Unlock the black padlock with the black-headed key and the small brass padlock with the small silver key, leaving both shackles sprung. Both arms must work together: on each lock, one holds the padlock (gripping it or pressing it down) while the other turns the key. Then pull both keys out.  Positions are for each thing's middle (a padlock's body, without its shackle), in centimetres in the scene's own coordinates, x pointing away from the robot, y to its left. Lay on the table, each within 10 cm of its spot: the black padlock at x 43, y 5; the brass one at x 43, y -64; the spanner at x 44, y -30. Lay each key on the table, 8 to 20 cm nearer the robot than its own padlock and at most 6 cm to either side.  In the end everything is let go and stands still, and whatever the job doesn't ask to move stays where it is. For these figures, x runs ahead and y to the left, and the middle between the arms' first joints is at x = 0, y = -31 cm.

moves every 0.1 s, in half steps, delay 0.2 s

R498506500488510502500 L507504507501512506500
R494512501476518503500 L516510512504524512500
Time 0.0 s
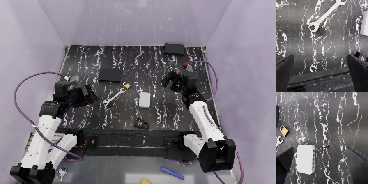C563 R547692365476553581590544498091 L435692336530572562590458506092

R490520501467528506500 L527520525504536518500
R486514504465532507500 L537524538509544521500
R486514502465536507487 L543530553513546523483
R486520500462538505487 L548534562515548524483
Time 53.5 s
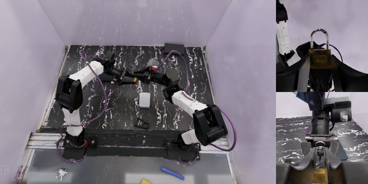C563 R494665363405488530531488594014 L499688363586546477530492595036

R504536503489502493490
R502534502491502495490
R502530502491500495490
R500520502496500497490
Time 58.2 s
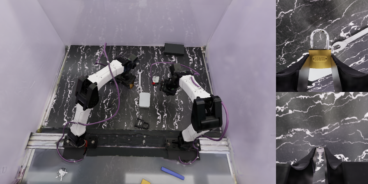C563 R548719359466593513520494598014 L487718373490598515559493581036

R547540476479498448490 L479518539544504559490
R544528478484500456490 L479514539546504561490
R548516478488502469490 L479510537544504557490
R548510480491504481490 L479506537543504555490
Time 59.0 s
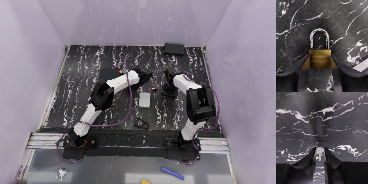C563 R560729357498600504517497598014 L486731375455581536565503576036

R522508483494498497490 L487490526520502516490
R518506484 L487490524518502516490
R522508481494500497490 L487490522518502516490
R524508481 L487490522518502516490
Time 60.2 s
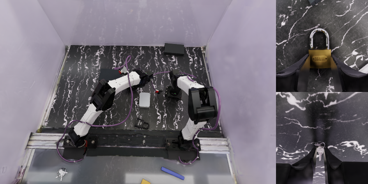C563 R566732355499600503517497598014 L484730378449574544565500576036

R506498487 L504494498
R504498487 L504496498
R503498490 L502496498
R501498492 L502496500
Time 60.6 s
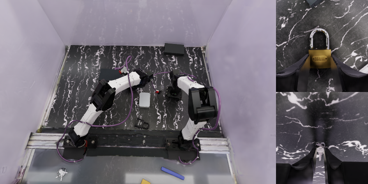C563 R567733355500600502518498598014 L484730379448573545566500575036

R499498496 L502494500
L502492500
L502494500
L502494500
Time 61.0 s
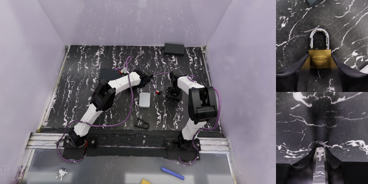C563 R567733353500600500518500598014 L484730378448573545566500575036

L502494500
R498498502502500502521 L502494500500500498525
R498498502502500502521 L502494500500500498525
R500498502502500502519 L502494500500500498524
L502494500
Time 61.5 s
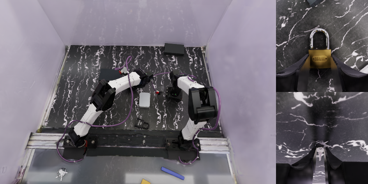C563 R567733353500600500518500598023 L484730378448573545566500575046

L502494500
L502494500
L502494500
R498496502 L502490500
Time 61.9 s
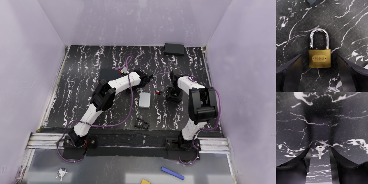C563 R568732353500600500518500598033 L484730378448573545566500575060

R498490502 L502488500
R497476504 L500474500
R497464504 L500458500
R473450510503508508500 L495448493500514498500
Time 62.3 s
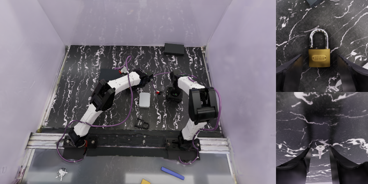C563 R568732353500600500518500598033 L484729379448573545566500575060

R449440523508514515500 L488446483500528500500
R421440530511518519500 L479454475500538500500
R403446529509520523500 L483466478502544500500
R396454524507520521500 L492486485504542499500
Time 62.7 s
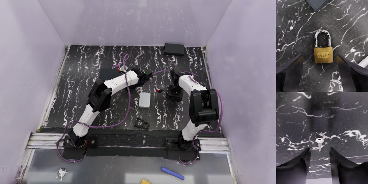C563 R566726354498600503521498598033 L481722376451573548570500571060

R396462522505520522510 L492502485502542500500
R396466524505522522510 L492510483502542502500
R392468526503522522507 L489508479502542500500
R389476529503520522506 L489504477504542498493
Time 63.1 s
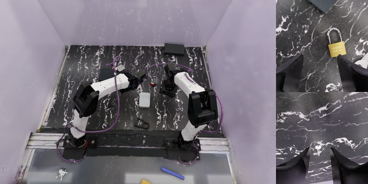C563 R554720358491599509527494596039 L476716371461573556582500557060

R387484529501520520506 L489502477504542498493
R387492527499520520500 L489506475504542498495
R385496529499520520506 L489512475504542498500
R385496531501520520506 L486516474504542499500
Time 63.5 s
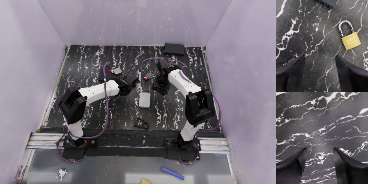C563 R540715362484598513535493594047 L471715365471573563591500541053

R383498533503520520500 L486516474502542500500
R380502538505520520506 L486516474502542498494
R376504540507520521505 L488518473502542498494
R376508542507520523500 L486520474504542498495
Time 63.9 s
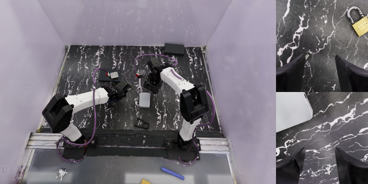C563 R527715365480597514542495591053 L465716358483572567597500524053

R377512544509520523500 L485524478504542499500
R377514546509520523500 L485526480504542499500
R375516547509520525500 L488526481502542500500
R379518544511520525500 L492526485502540498500
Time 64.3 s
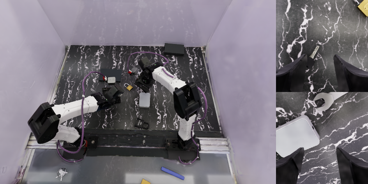C563 R513716368475595518549496587057 L461717352496572570600500505048

R388518541511520523500 L496524488502538498500
R400516539511518523500 L499524492502534498500
R412512540513516521500 L503522496502530498500
R426508536512514519500 L506520499502526498500
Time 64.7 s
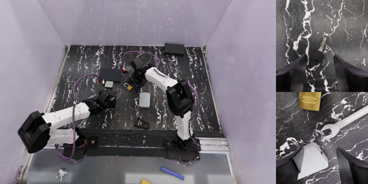C563 R501720372470593522555498583057 L456719347508572569599500488048

R432506533512512517500 L508520501502524498500
R437506530512510515500 L508520501502524498500
R439508530510510515500 L508520501502522498500
R443508528510510515500 L506520503502522498500
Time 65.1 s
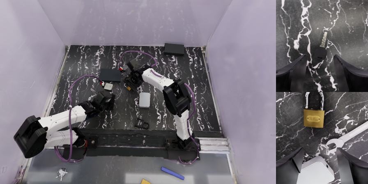C563 R495722374467591525560500580057 L455721345515572568597501478048

R445508527510508515500 L508518503502520498500
R445506525512508515500 L508518503502520498500
R447508523510506513500 L508518503504518498500
R454512518507506511500 L509514507503514496500
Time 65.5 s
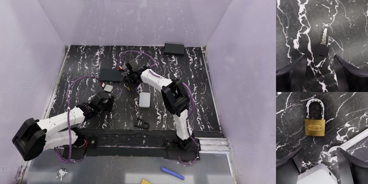C563 R492723375465590528563500578057 L454723344520572567596501470048

R462514515505504507500 L511510509501510496500
R465512513505502507500 L511506511501508496500
R467510512505502505500 L513506510501506496500
R467508512505502505500 L511506511501504496500
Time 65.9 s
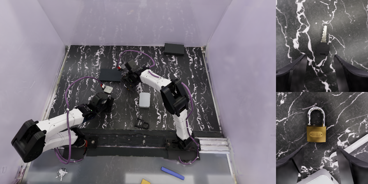C563 R489723376463588530565501576057 L454724343523572566594502465048

R469508510505502505500 L509506511
R471506510505500505500 L507508505
R477496511505500505500 L502508502
R485488512507500505500 L502504500
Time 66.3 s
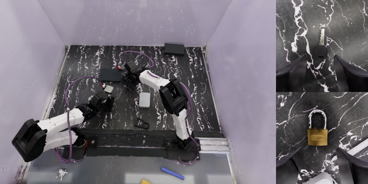C563 R488725376463588531565501576057 L455724344526571566593500463048

R493486511
R501494504
R504496499
R504498498
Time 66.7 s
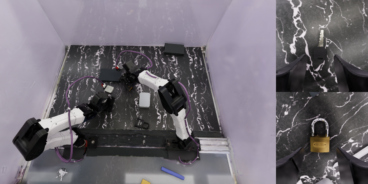C563 R485725378461586533565501576057 L455725345527570566593500463048

R504498498
R506498497
R504498498
R504498498
R504498498
R504498498
R504498498
R504498498
R502508498 L502514502500506500500
R498516498498502498500 L502524504500512500500
R498518498 L502524504500512500500
R498524498 L503514506502510500500
R496530499 L507496509506508497500
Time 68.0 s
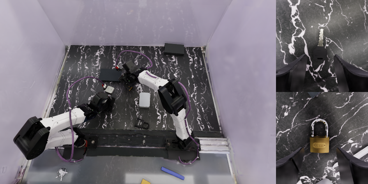C563 R485725378461586533565500576057 L455727344527572564592500461048

R496536499 L507492509508506497500
R496540499 L503494508506504497500
R498548496 L503496506
R497552494 L501496506
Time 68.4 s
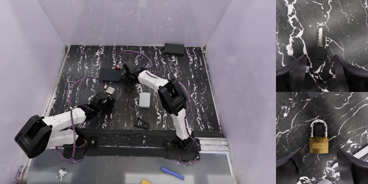C563 R485725379461585534565500576057 L456729344529572563591500458048

R499554494 L502496504
R499548494 L500496502
R499542494
R497538494
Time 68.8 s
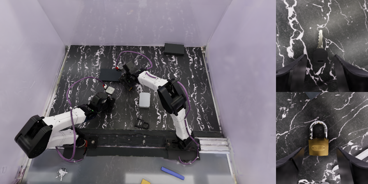C563 R485727379461585534565500576057 L456728345530571564590500457048

R497538494
R499538494
R499534492
R501524492
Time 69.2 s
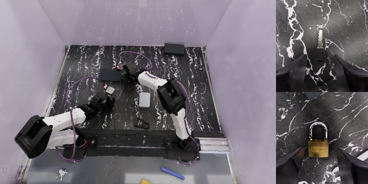C563 R484728379461585535566500576057 L456728345530571564590500457048

R498506496
hold
hold
hold
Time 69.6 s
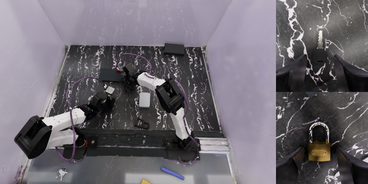C563 R484731378462586534566500575057 L456728345530570564590500457048

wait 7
L500508500
L500514500
L500520500
L502520504
L505516505
L505506509
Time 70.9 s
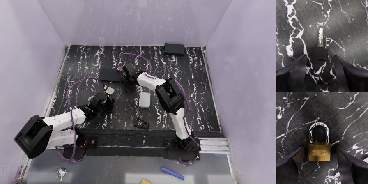C563 R484731378462586534566500575057 L455730344530571564590500457048

L505504505
L502504504
L502504504
R502502500500500500460 L502504504500500500460
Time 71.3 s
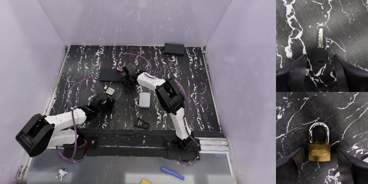C563 R484731378462586534566500575057 L455731345530571564590500457047

R502502500500500500460 L502504502500500500460
R502502498498500500460 L500504500498498500464
R501502496498500500465 L498504498498498502476
R501502496498500500465 L498504498498498502476
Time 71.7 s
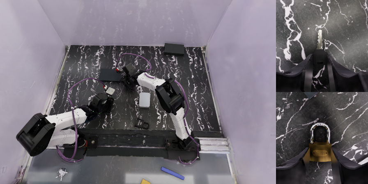C563 R484731379462586534566499575036 L456731345531570564590499457025

R501502496498500500465 L498504498498500502476
R501502496 L498504496
R501502496 L498504496
R501502496 L498504496
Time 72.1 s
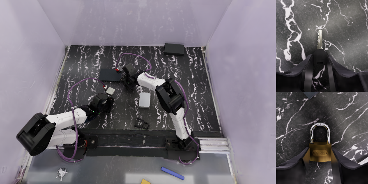C563 R484731379462586534566499575036 L456731345531570565590499457025

R501502496 L498504496
R501502496 L498504496
R501502496 L498504496
R501502496 L498504496
R501502496 L498504496
R501502496 L498504496
R501502496 L498504496
R501502496 L498504496
R501502496 L498504496
R501502496 L498504496
R501496496 L498498496
R501490496 L498492496
R508478497 L500480500
R514464498498502500490 L504468503
R540452501498506500490 L526454517
R567440505498510500490 L549438536504498498490
R592436506498512500490 L574430555507496493490
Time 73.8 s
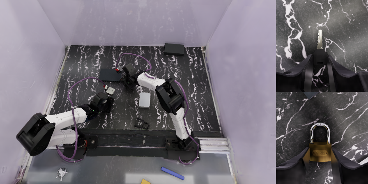C563 R484731379462586534566500575036 L455731345529573562590501457025

R607430518502516502490 L588424569511496489490
R603424529508514503490 L586428570512494486490
R593422534513510504490 L586432571514494486490
R585420535515506506490 L590432573514494486490
